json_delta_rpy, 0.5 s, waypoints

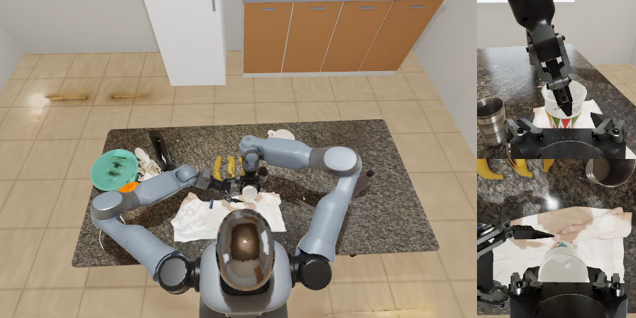R 373 -50 160, -28 1 -96, -3 -100 0, 71. L 379 -25 145, -17 -89 -42, -98 19 -1, 87. Camera -91 16 1280, 51 -2 -86, -4 -100 -1

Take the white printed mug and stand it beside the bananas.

{"right": {"position": {"x": 0.0, "y": 0.1, "z": 0.0}, "grip": 0.29}, "left": {"position": {"x": -7.2, "y": -21.9, "z": -13.7}, "rotation": {"roll": 0.2, "pitch": 0.1, "yaw": -0.4}, "grip": 0.85}}
